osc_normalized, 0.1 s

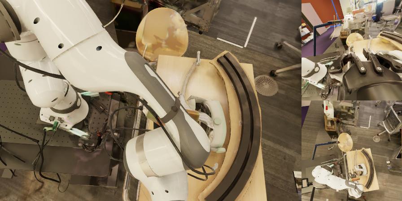R 416 -24 187, -11 93 -35, 97 3 -22, 38. Camera 405 -335 806, -5 43 -90, 99 11 0

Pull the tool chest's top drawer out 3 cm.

[-0.068, 0.014, -0.040, 0.079, 0.043, -0.011, 0.38]
